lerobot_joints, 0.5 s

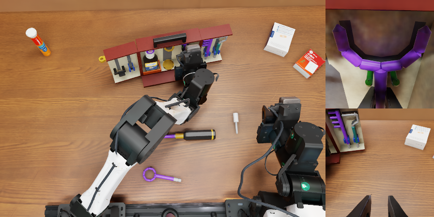R joints -6 33 25 -22 -6 -3, 264 -260 199, 88 2 -48, 2 -100 0, 20. L joints -43 140 82 46 -51 -11, 513 -50 100, 98 15 -15, 15 -99 1, 10. Camera 31 36 919, 32 -1 -95, -3 -100 0
{"right_j1.pos": -5.8, "right_j2.pos": 33.3, "right_j3.pos": 25.1, "right_j4.pos": -22.2, "right_j5.pos": -6.2, "right_j6.pos": -3.1, "right_grip.pos": 21, "left_j1.pos": -42.9, "left_j2.pos": 139.6, "left_j3.pos": 81.5, "left_j4.pos": 46.0, "left_j5.pos": -51.1, "left_j6.pos": -10.6, "left_grip.pos": 10}

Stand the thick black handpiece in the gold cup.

{"right_j1.pos": -5.6, "right_j2.pos": 33.7, "right_j3.pos": 25.2, "right_j4.pos": -22.4, "right_j5.pos": -6.5, "right_j6.pos": -3.6, "right_grip.pos": 24, "left_j1.pos": -43.3, "left_j2.pos": 139.3, "left_j3.pos": 80.8, "left_j4.pos": 46.3, "left_j5.pos": -51.6, "left_j6.pos": -10.8, "left_grip.pos": 26}
